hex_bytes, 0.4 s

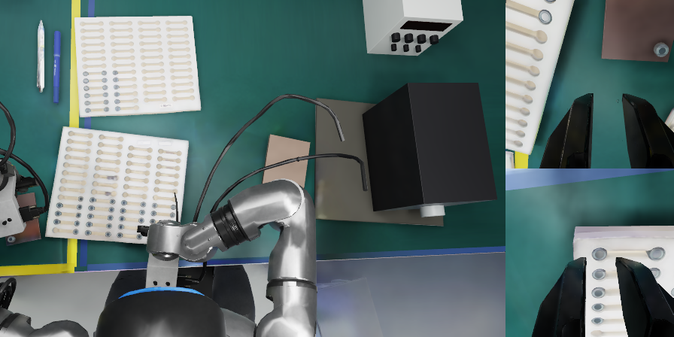R -19 804 1, 1 100 -2, -100 1 8, 17. L -279 767 91, 1 100 -1, -96 0 -26, 17. Camera 846, 17 97 17, 98 -17 0

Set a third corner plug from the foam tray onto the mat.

80080087B8007F9802CC2800800800800800800CB6
